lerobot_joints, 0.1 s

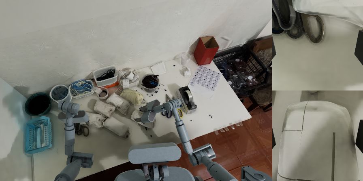R joints 158 -99 -104 -77 29 93 -37, 516 14 70, 20 53 -82, 89 -45 -8, 88. L joints -145 -90 101 -114 -10 140 -18, 456 404 133, 0 -3 -100, 0 -100 3, 88. Camera 61 53 1254, 48 -2 -88, -8 -100 -2
{"right_j1.pos": 157.6, "right_j2.pos": -98.5, "right_j3.pos": -104.1, "right_j4.pos": -76.8, "right_j5.pos": 29.3, "right_j6.pos": 93.2, "right_j7.pos": -37.2, "right_grip.pos": 100, "left_j1.pos": -145.3, "left_j2.pos": -89.6, "left_j3.pos": 101.2, "left_j4.pos": -114.5, "left_j5.pos": -10.3, "left_j6.pos": 139.7, "left_j7.pos": -17.5, "left_grip.pos": 100}

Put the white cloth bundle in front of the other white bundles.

{"right_j1.pos": 157.3, "right_j2.pos": -98.5, "right_j3.pos": -104.0, "right_j4.pos": -77.5, "right_j5.pos": 29.3, "right_j6.pos": 92.9, "right_j7.pos": -37.1, "right_grip.pos": 100, "left_j1.pos": -145.0, "left_j2.pos": -89.6, "left_j3.pos": 101.2, "left_j4.pos": -114.9, "left_j5.pos": -10.2, "left_j6.pos": 139.8, "left_j7.pos": -17.5, "left_grip.pos": 99}
